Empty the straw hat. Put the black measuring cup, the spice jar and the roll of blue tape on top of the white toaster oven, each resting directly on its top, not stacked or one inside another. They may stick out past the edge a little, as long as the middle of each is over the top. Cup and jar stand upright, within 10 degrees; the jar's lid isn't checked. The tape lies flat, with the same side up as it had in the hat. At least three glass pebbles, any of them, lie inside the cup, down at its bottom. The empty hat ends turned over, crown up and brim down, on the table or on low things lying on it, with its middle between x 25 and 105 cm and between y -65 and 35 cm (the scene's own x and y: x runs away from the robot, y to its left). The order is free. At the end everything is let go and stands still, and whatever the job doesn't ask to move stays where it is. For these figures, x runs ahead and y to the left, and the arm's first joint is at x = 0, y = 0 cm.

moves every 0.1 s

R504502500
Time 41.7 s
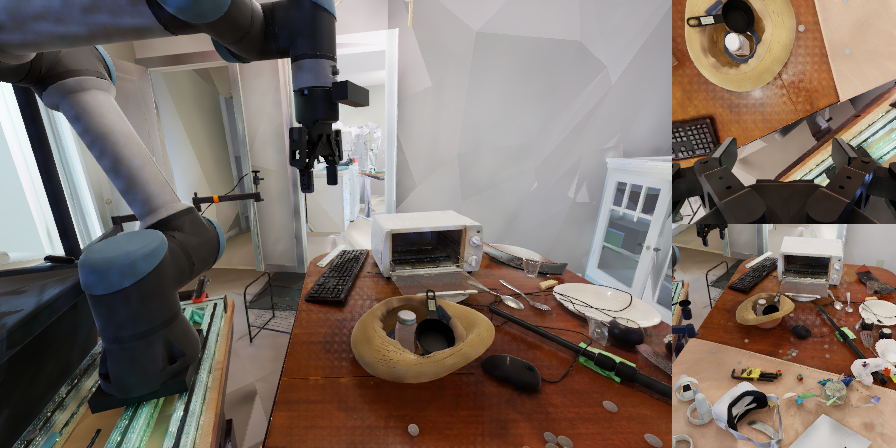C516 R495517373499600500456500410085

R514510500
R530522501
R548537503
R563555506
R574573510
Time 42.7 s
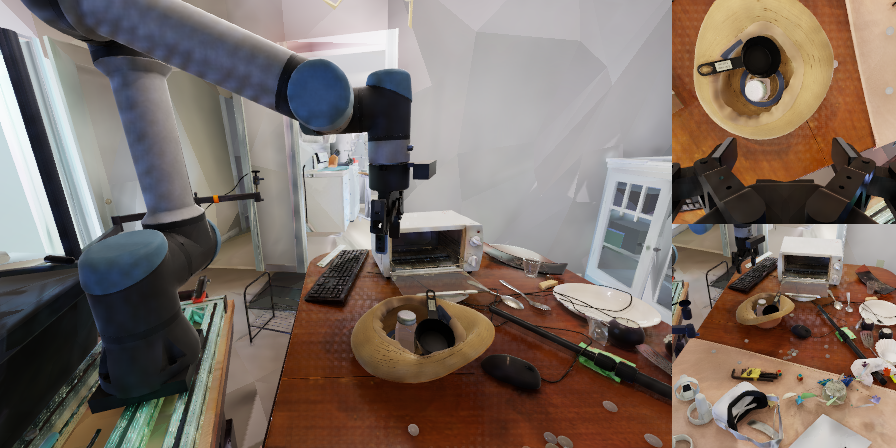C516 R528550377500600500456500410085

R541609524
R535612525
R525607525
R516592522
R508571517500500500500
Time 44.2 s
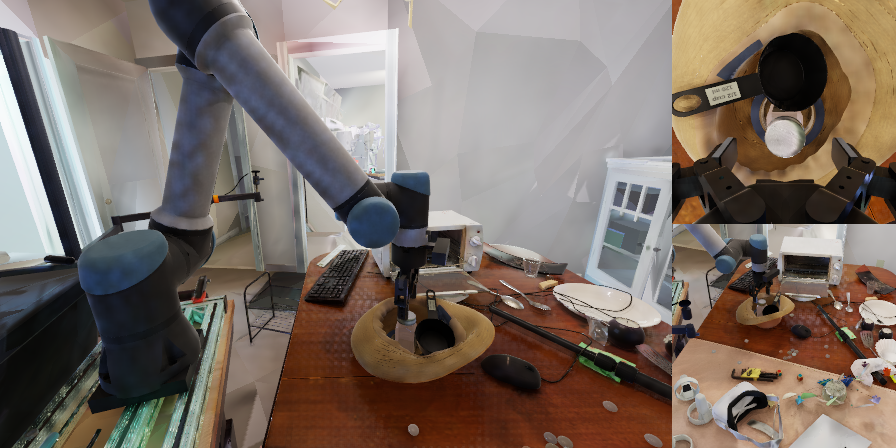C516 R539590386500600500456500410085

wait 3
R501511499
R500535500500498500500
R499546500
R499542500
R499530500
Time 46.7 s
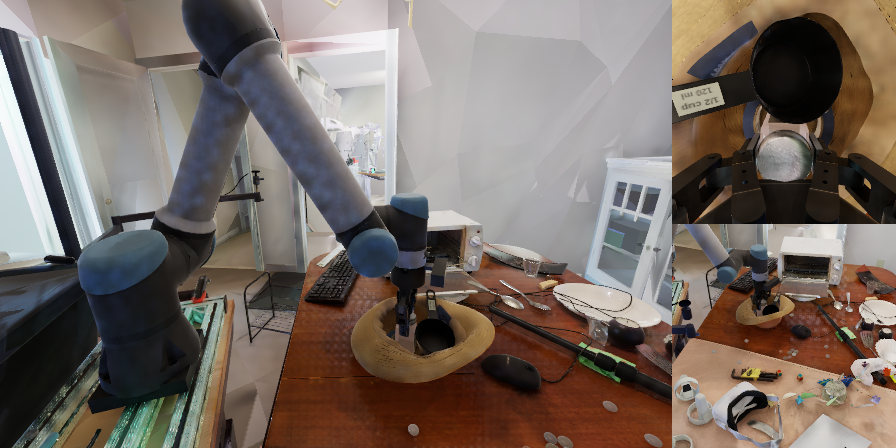C516 R538602387500600500458500409040

R500500500500500500460
R500500500500500500460
R500500500500500500460
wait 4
R500494500
R500488500
R499482500
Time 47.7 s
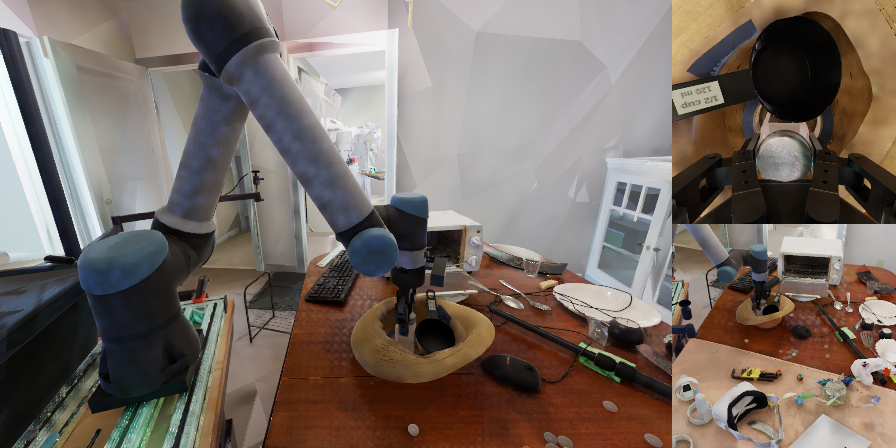C516 R538601387499600500458500409040

R500477500
R501474500
R501472501
R502471501
R503471501
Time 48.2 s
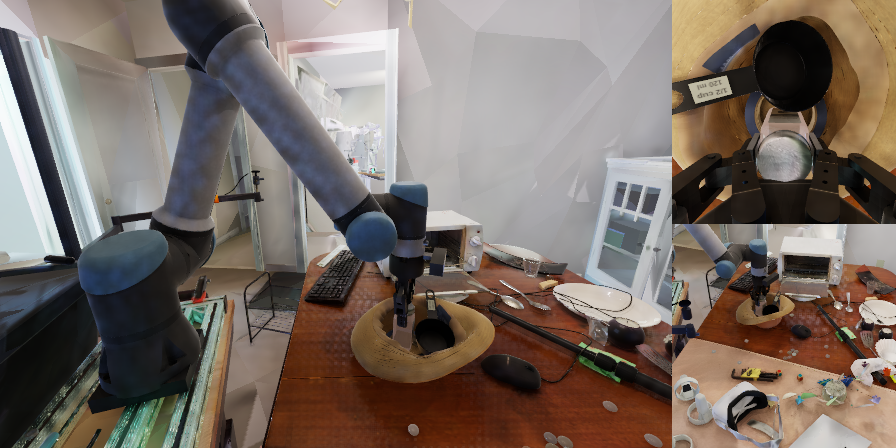C516 R537595387499600500458499409040

R503476501
R503476501
R503475502
R503473502
R504472502
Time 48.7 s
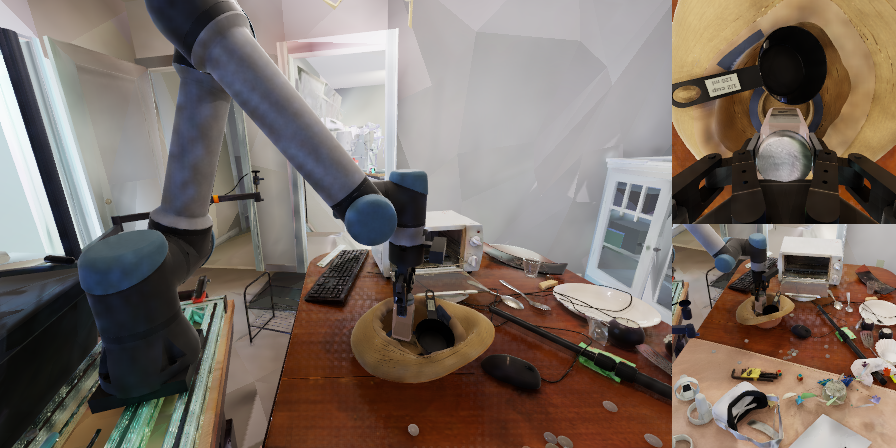C516 R537589387498600500458499409040

R504471503
R504471503
R504475502
R504475503
R504475504
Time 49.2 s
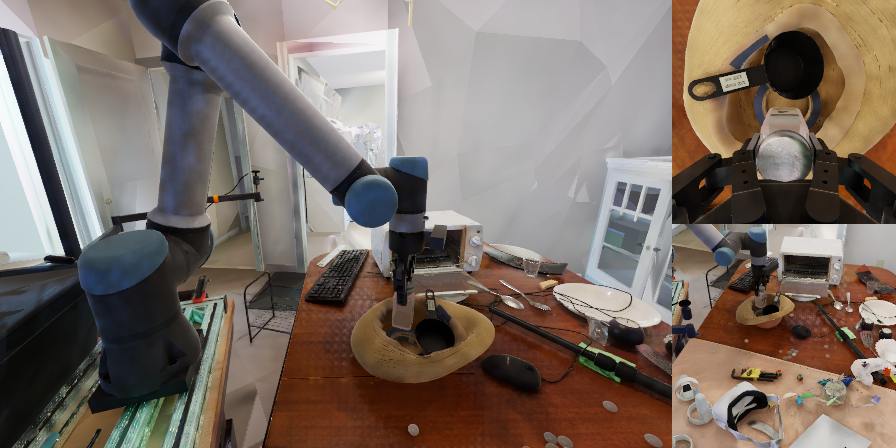C516 R537583388498600500458499409040

R504474505
R504472506
R504471506
R504471506
R504471506
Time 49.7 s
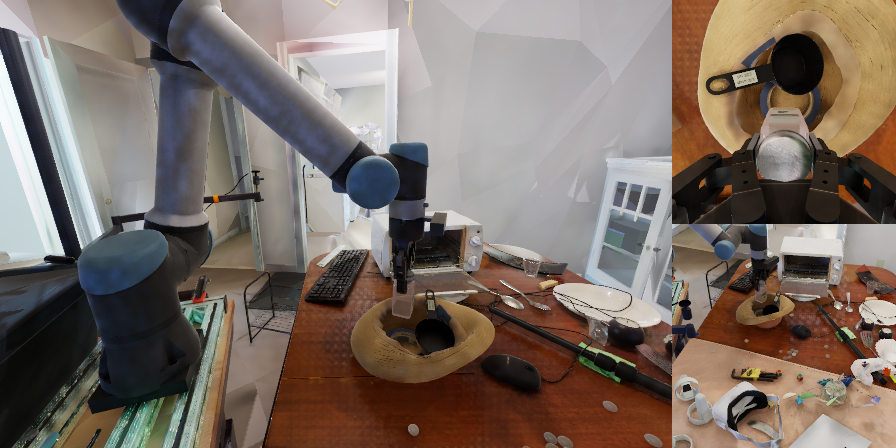C516 R537576389498600500458499409040

R503475505
R503481504
R503486502
R503490501
R503492501
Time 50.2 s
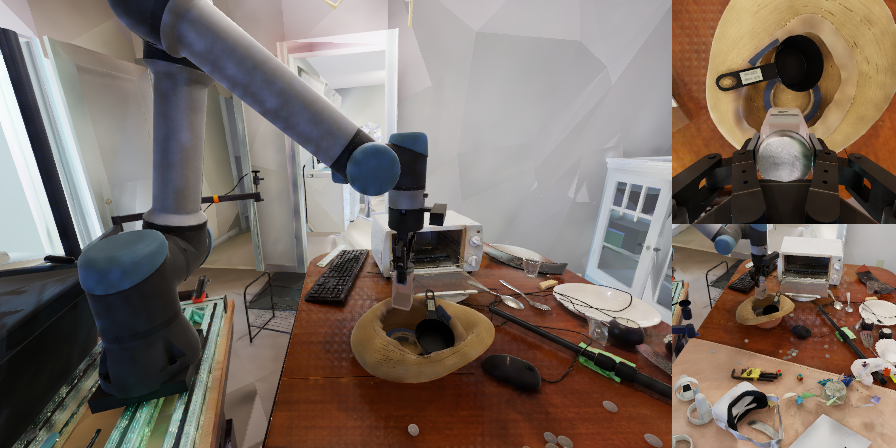C516 R537572390498600500458499409040

R503494501
R503494501
R503495500
R503496500
R502498500
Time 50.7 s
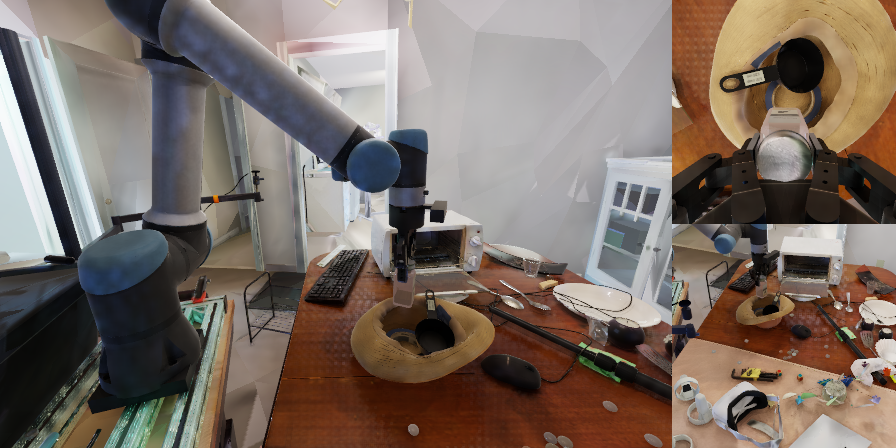C516 R538570391499600500458500409040

hold
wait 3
R501500502
R508498508500498500490
R517493518500496500490
R529489532500493500490
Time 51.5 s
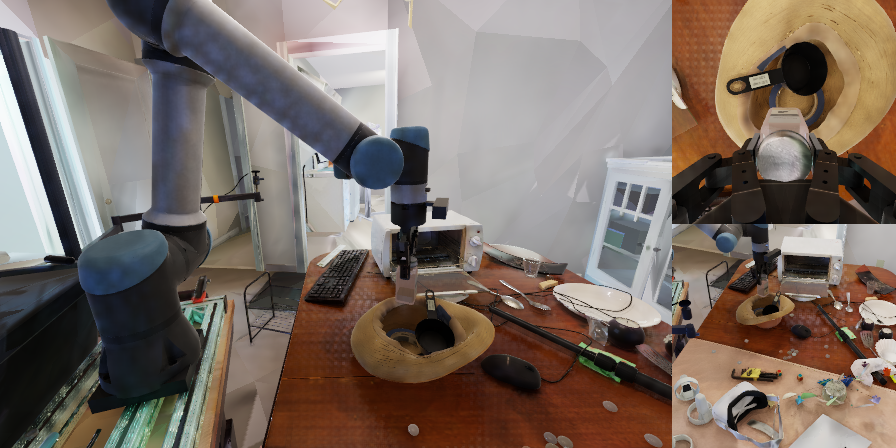C516 R540569392500600500459500409040

R539484547500491501490
R548480563500488501490
R553477579500486501490
R555474594500483501490
R553472609500482501490
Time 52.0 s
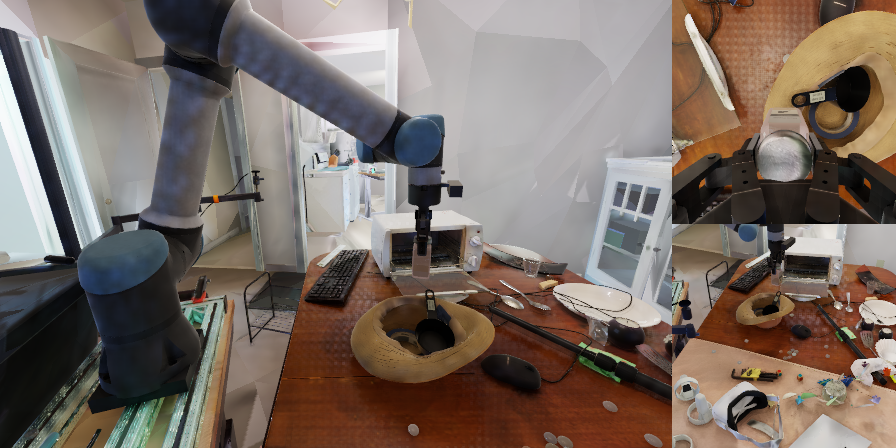C516 R555562412500600500471500404040

R548472622500480500490
R534479598500484500490
R526480605500484500490
R517480613499483501490
R510480627499481501490
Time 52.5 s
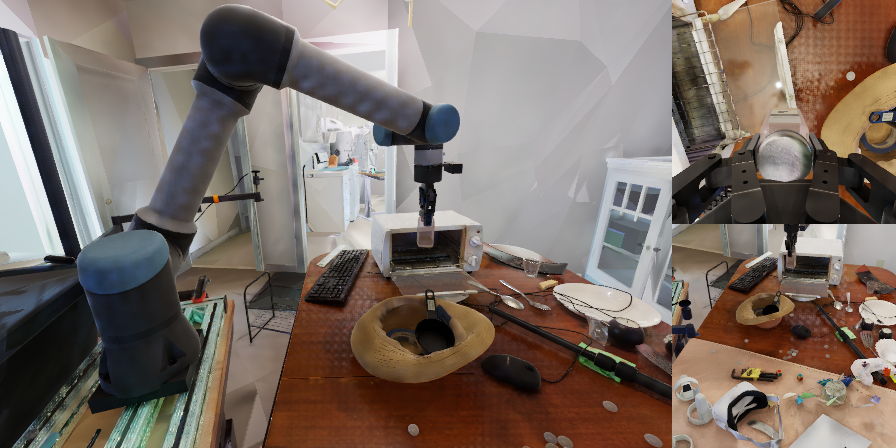C516 R566553445501600500489500401040

R504485602499485501490
R496486608499484501490
R487487610500484501490
R478488616500483501490
R469488618500482501490
